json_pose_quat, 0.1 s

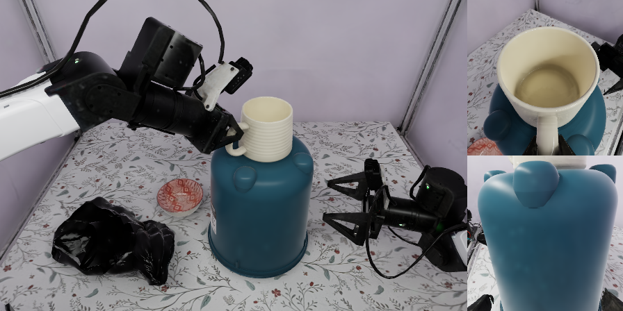R 254 -181 176, 30 95 -4, 95 -30 -2, 94. L 267 15 336, 47 -64 -61, -81 -59 0, 16. Camera -172 4 651, 77 2 -64, 1 -100 -1
{"right": {"position": [0.254, -0.181, 0.176], "rotation": [0.414, -0.587, -0.421, -0.554], "gripper": 0.094}, "left": {"position": [0.267, 0.015, 0.336], "rotation": [0.200, 0.798, -0.407, 0.396], "gripper": 0.016}}

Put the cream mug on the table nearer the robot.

{"left": {"position": [0.267, 0.016, 0.347], "rotation": [0.201, 0.797, -0.407, 0.397], "gripper": 0.001}}
